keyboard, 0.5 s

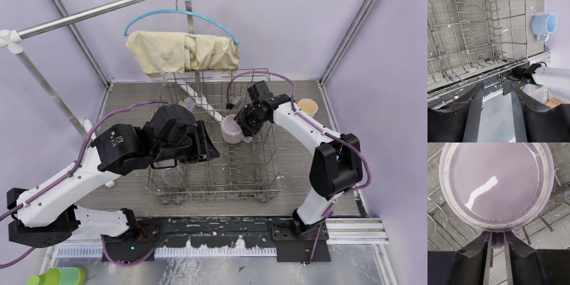R 120 735 469, -40 87 28, 56 -1 83, 16. L -19 529 268, 56 67 49, 81 -58 -12, 37. Camera 856, -1 87 50, 100 1 0

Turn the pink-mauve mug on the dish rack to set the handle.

R> d7 w20 q18 x16 L> x1
